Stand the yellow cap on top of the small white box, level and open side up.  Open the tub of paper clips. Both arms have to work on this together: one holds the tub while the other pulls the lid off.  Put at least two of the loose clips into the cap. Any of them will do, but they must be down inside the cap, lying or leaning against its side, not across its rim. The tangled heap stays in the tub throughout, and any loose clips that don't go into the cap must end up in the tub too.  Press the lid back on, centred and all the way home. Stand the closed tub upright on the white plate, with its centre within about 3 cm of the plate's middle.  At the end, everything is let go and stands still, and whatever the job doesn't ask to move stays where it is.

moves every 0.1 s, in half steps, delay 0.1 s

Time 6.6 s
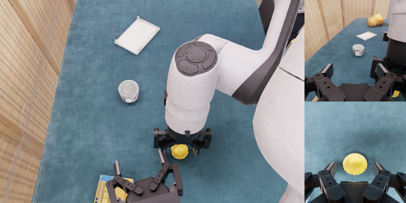C563 R516661289500598480600499498072e576551391 L490631280477538590597500525085e562531293

R498506500
R498506500498498502460
R498506500498498502460
R500504500500500500460
R500500500500500500460
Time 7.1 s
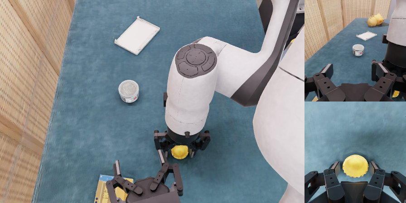C563 R515663289499598479600500499054e576552391 L490631280477538590597500525085e562531293

R506474506500500498460
R508448512500500500460
R515434528500500500460 L496506516
R523442540500500498460 L495512532
R531476553 L493520548
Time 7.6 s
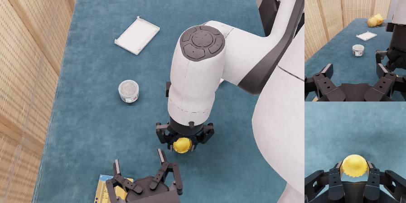C563 R517653292500598480600500499044e578544394 L490632281477537590597500524085e562531293

R531490557 L493522552
R533496561 L493520550
R537494559 L493520550
R535496559 L493520552
R533496559 L493520552
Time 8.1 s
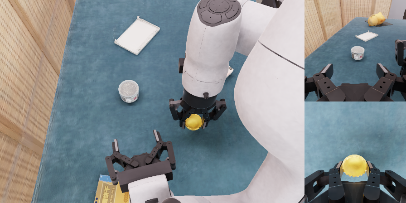C563 R525651306500598480600499499044e581530403 L487637295478537590597500524085e561530298

R533496557 L493520550
R533494557 L493520550
R533496559 L493520550
R533496559 L493520552
R533496559 L493520550
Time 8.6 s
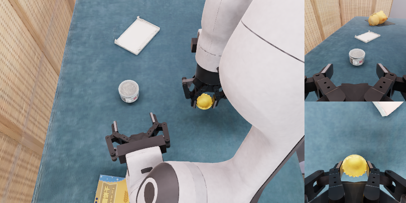C563 R534650321500598480600499499044e586520410 L485643308478537590597500524085e560530303

R535496557 L493520550
R533496559 L493520550
R533496559 L493522550
R531496559 L493522550
R533496557 L493522548
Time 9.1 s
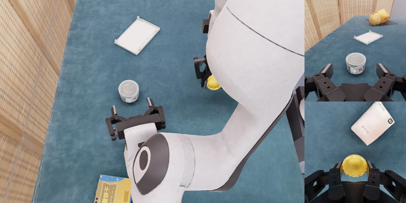C563 R543650336501598480600499499044e592513417 L483648321477537590597500524085e559530308

R521498534 L497514528
R517502528 L496512524
R514504526 L496510524
R519506538 L495514532
R510500524 L496512522
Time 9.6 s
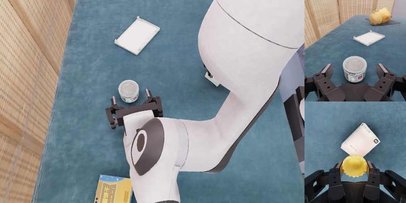C563 R548651346501598480600499499044e596509421 L482651330477537590597500524085e558531310

R508502512 L500504504
R506504512 L500498494
R508508518 L502498498
R506504516
R506502510
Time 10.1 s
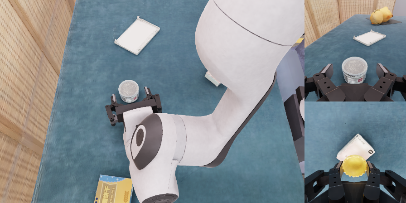C563 R551652351501598480600499499044e597508423 L482652332477538590597500525085e557532311

R504502512
R504504514
R504502510
R502498504
hold
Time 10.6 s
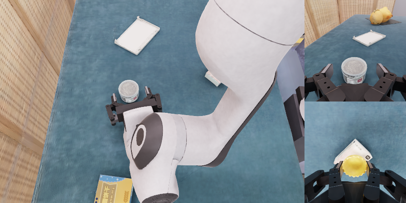C563 R552654353501598479600499499044e597508424 L482652332477538590597500525085e557532311

hold
hold
hold
R494506498 L496516508500500500493
R488512498 L492532516500500500493
R488516496 L490540520500500500495
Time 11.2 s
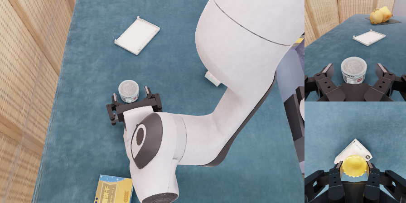C563 R552654353500598479600499499044e597508424 L482654332477538590597500524080e557532311

R494516496 L490536516
R500508498 L492526508
L492524506
L494520504
L494514502
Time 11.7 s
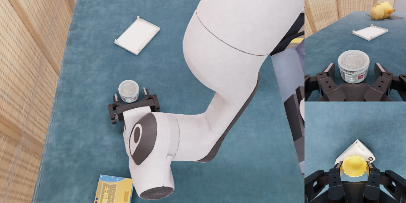C563 R551656353501598479600499499044e595509423 L481661336478538590597500524077e554537312

R498500500500500502526 L496504500502500500460
R498500500500500502526 L496502500502500500460
R500496500500500500526 L498502500500500500460
R500492500500500500519 L498502500500500500460
R500488500500500500510 L498500500500500500460
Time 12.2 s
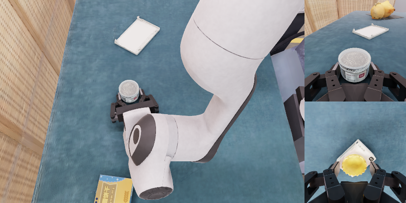C563 R551656353500598479600500499064e595509423 L481662336478538590597500524054e553539312

R500488500 L498502500500500500460
R502488500 L508478504500502500460
R500488502 L518456508500506500460
R502488502 L532446511508510512490
R502488500 L536456511516514522490
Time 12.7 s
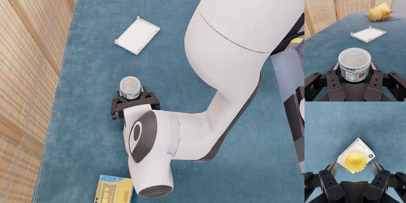C563 R551653353500598479600500499070e597507424 L483657337480537591598502521053e554536312

R500488500 L542478511521514528490
R500488500 L540482511521516528490
R500488502 L538474515518516526490
R502488500 L538474513518516526490
R500488500 L534480509519514528490
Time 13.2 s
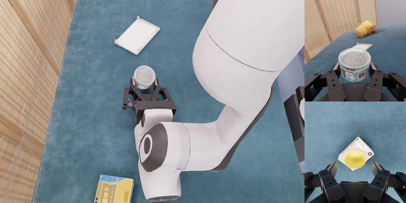C563 R551650353500598479600500499070e600506424 L492649341487516598597522509053e555536307

R500490500 L534482509521516528490
R498490502 L532486511512514516490
R498488500 L530488511504510504490
R498488500 L532492513498510500490
R498488500 L536496517498512500490
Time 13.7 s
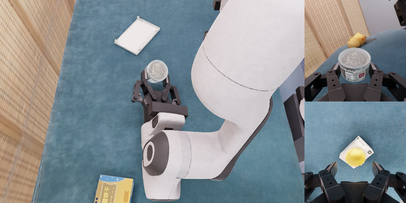C563 R550647353500598479600500499070e602505425 L501646343497504600593535502053e554539304

R496488500500502500506 L534510515494512496490
R494488500500502500506 L532512515492512492490
R480476500500516500500 L530514515482514486490
R466468501500530498500 L530514515476516482490
R452464501500534500500 L532518519472516483490
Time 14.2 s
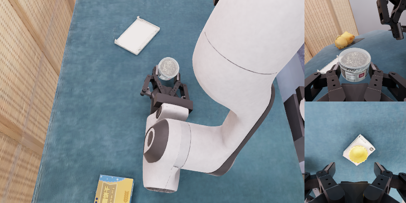C563 R547643353498598479599500490076e604504426 L509649347509513599595527487053e555536308

R450472499502534500500 L536520519474514480490
R446486501502528500500 L538526517472514481490
R444494503502522500500 L536524515474516482490
R440512499500512498500 L530526515478514484490
R442524499 L526530514482510488490
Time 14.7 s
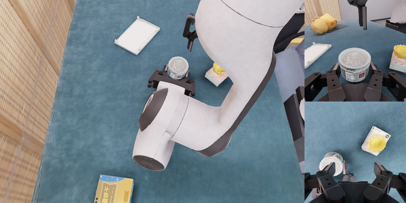C563 R533638354492598481594500465076e603504426 L518655352527533590595506470053e557531317

R462520497 L516522504490506494490
R472520499 L512518502
R482520498 L508520500500502498490
R476528498 L510526502
R480524500 L504518504500504500490
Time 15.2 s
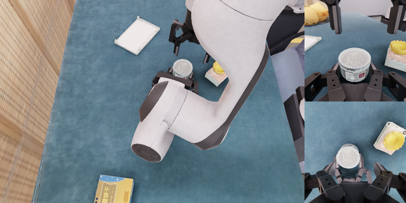C563 R525644354493598481593500464076e595509425 L522661353532538587594499465053e557533320

R490516498 L498504502
R496512498
R496516498
R494518500
R494516498
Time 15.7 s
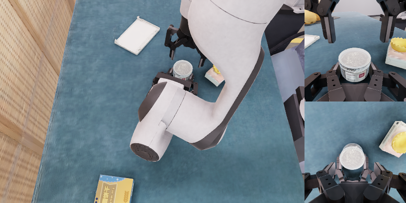C563 R523648354493598481593500464076e590512424 L522662354534538586593500464053e556534320

R496514496
R496514498
R496508500
R496502500
hold
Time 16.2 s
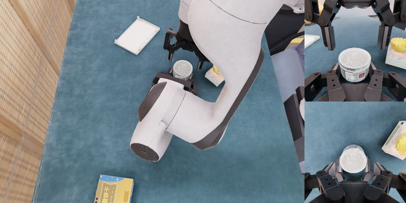C563 R522651354493598481593500464076e588513423 L522662354534538586593500464053e556534320

hold
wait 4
R498510502
R496518504
R496524502
R496520500
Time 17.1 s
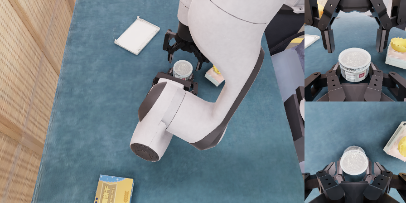C563 R522653355493598481593499464076e587514422 L522662354534538586593500464053e556534320

R498512498
R498506498
R500504498498500502460
R500502498498500502460
R500502500500500500460
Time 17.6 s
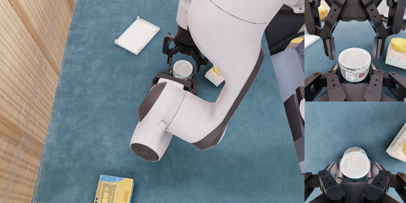C563 R521656354493598481593500464067e585516422 L522662354534538586593500464053e556534320

R500500502500500500460
R500500500500500500460
R500500500500500500460
R500488500500500500460
R500474500
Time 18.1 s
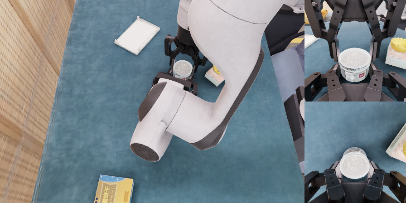C563 R522656354493598481593500464057e585516422 L522662354534538586593500464053e556534320

R504470514500492500490
R508472526500484500490
R519492544500474498490
R523504550498466498490
R525504554498464498490
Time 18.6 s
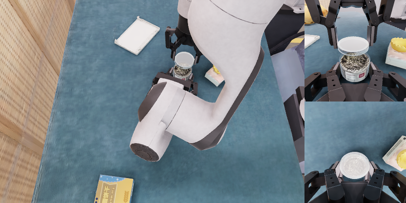C563 R523652360495598480598500479057e588512427 L522662354533538586593500464053e556534320

R523502556500466500490
R523508544500470500490
R521516534500474500490
R510512518498486498490
R502518508
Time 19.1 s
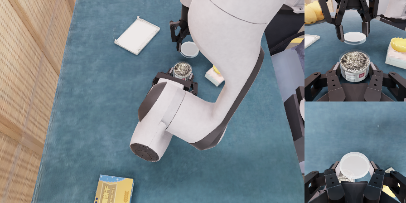C563 R528655372501598480600500505057e588511434 L522662354533538586593500464053e556534320

R502522498
R504526498
R502522500
R498514502
R500514500
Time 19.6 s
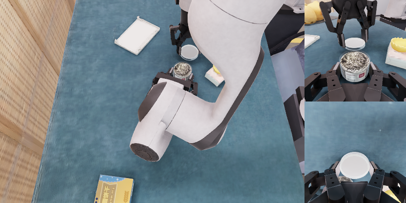C563 R528660373502598479600500506057e584514434 L522662354533538586593500464053e555534320

R500516498
R500516498
R500510498
R500504498
hold
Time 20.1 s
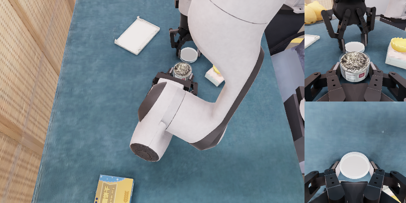C563 R528663373502598479600500506057e582516434 L522662354533538586593500464053e555534320

R500500500500500500516
R500500500500500500516
R502500500500500500516
R502500500500500500510
hold
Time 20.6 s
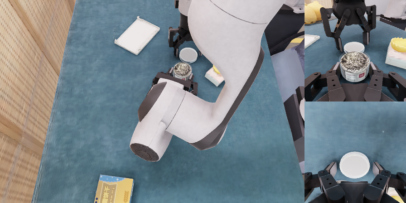C563 R528663373502598479600500506072e582515434 L522662354533538586593500464053e555534320

hold
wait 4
R498474496500498500460
R498448492500498502460
R494446480490488504460
R493464470482476504460
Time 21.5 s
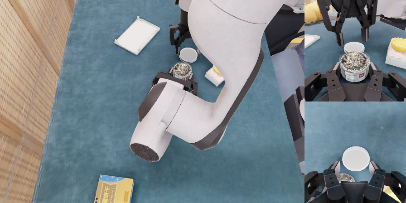C563 R528656371500598478600502509054e584514435 L522662354533538586593500464053e555534320

R487486464476472504464
R481484462476474506473
R483476454476474506482
R487476454476474506492
R490488474486484502500
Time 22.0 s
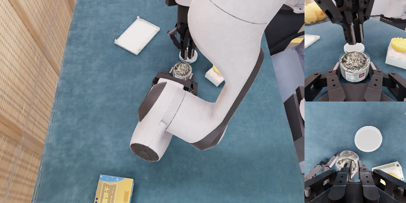C563 R525650361502592461594512531013e581516445 L522662354533538586593500464053e555534320

R492490480488486502500
R494488474488482504500
R489484470484484504500
R492496490490492500500
R496502490494494500500
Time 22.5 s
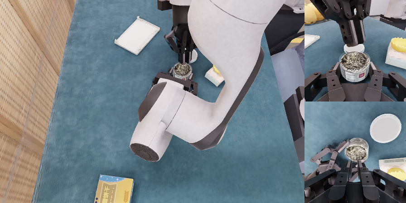C563 R522647355505587451589519542013e576521452 L522662354533538586593500464053e555534320

R496500484496494502500
R494502480496494500500
R492504486496496500500
R492506488496496500500
R494504486496494502500
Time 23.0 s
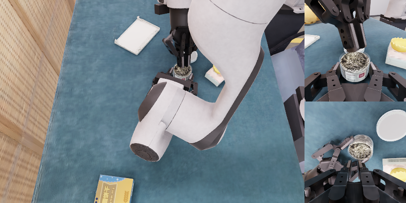C563 R521648352506585448587521545013e573524453 L522662354533538586593500464053e555534320

R496504490
R496502496
hold
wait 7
R502506500500506500500
R504512498500510500500
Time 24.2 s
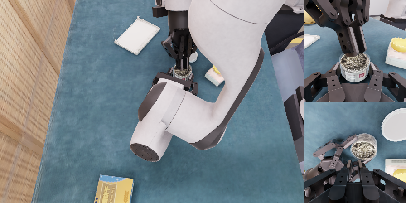C563 R520648350506584447586522546013e572526453 L522662354533538586593500464053e555534320

R506514498500510500500
R504512498
R498510500
R498510502
R500510500
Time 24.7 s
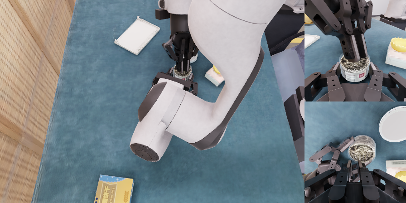C563 R521651350504585447588522542013e571527452 L522662354533538586593500464053e555534320

R500508500
R500508498
R498510498
R498510500
R500510500
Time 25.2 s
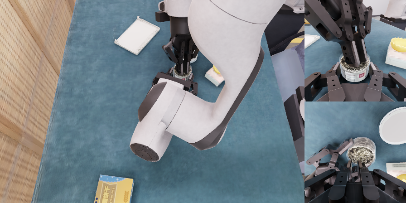C563 R521653350504585447588522542013e570528451 L522662354533538586593500464053e555534320

R500500500
hold
R500498500
hold
R500500502
hold
R498500508
R492500516
R490500522
R490500522
R494500518
R494500514
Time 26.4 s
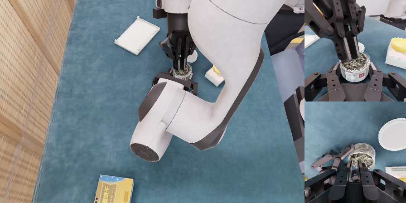C563 R519653354504585447588522542013e570528453 L522662354533538586593500464053e555534320

R496500510
hold
R502492500
R502486500
R506482504506500488500
